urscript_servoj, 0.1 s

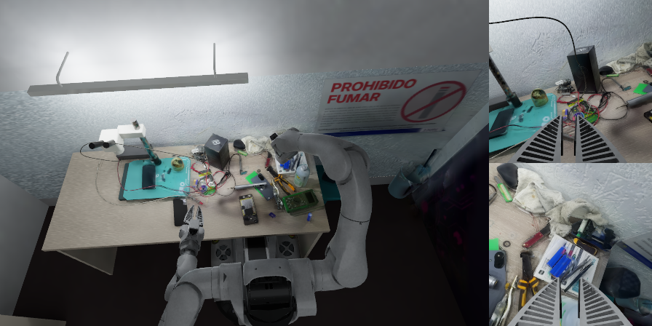R joints 55 -8 -154 -97 152 -34 -26, 613 -177 203, 44 -20 -87, 41 -82 39, 25. L joints 159 22 -19 -166 -13 27 10, 370 271 184, 93 -2 -37, -13 -95 -28, 17. Camera -146 49 1367, 53 -1 -85, -6 -100 -2
servoj([0.9521, -0.1366, -2.6892, -1.6876, 2.6562, -0.6015, -0.4455]) # right
rq_move(202) # right
servoj([2.7720, 0.3862, -0.3389, -2.9014, -0.2191, 0.4673, 0.1680]) # left
rq_move(218) # left

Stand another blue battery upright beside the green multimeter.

servoj([0.9278, -0.1878, -2.6851, -1.7779, 2.6876, -0.4387, -0.5496]) # right
rq_move(204) # right
rq_move(217) # left
